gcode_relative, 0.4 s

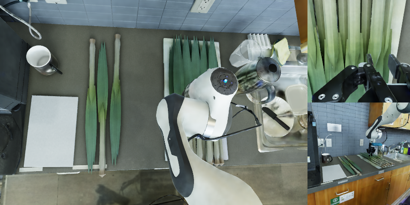R 595 -99 209, 3 2 -100, 15 99 2, 32. Camera 489 141 998, 15 -16 -97, -16 -98 14

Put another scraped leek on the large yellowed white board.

G91 G1 X19.1 Y41.3 Z0.7 A-0.1 B0.0 C-0.1 S32.0
